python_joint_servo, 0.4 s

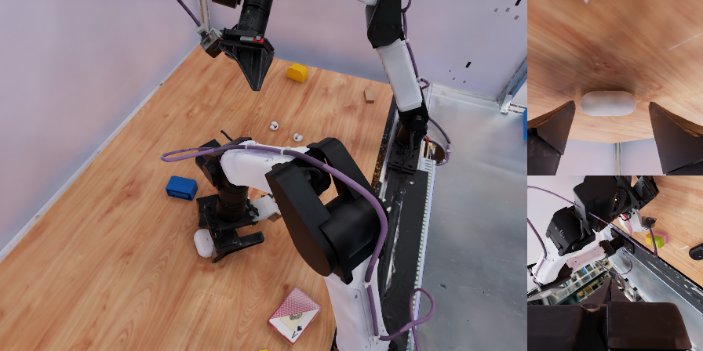R joints 14 121 129 -84 -53 27, 352 -69 273, -5 81 -59, -14 -59 -79, 0. L joints -31 116 79 -52 -10 104, 357 162 25, 10 13 -99, -70 71 3, 88. Camera 128 441 700, 22 -57 -79, -93 -37 0
right.servo_j([0.242, 2.119, 2.257, -1.469, -0.923, 0.479])
right.gripper.move(0.000)
left.servo_j([-0.545, 2.020, 1.374, -0.900, -0.174, 1.823])
left.gripper.move(0.088)

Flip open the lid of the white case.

left.servo_j([-0.538, 2.032, 1.355, -0.841, -0.171, 1.822])
left.gripper.move(0.089)
